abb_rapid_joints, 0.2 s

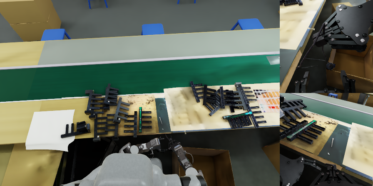R joints -56 18 11 -112 3 -17 16, 275 -258 73, 88 32 -35, 38 -91 14, 2. L joints -5 6 57 -77 4 6 -25, 260 -221 -1, 16 -89 -42, -99 -17 -1, 70. Camera 35 -49 1203, 48 -1 -87, -6 -100 -2
T_ROB_R: MoveAbsJ [-55.7,17.9,11.4,-112.4,3.3,-16.9,16.4], vmax, fine, tool0;
T_ROB_R: g_MoveTo 2.4;
T_ROB_L: MoveAbsJ [-4.6,6.4,56.9,-76.8,4.4,6.4,-24.6], vmax, fine, tool0;
T_ROB_L: g_MoveTo 70.2;

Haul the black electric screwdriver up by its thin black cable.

T_ROB_R: MoveAbsJ [-55.8,17.9,11.5,-112.4,3.4,-17.0,16.4], vmax, fine, tool0;
T_ROB_R: g_MoveTo 0.0;
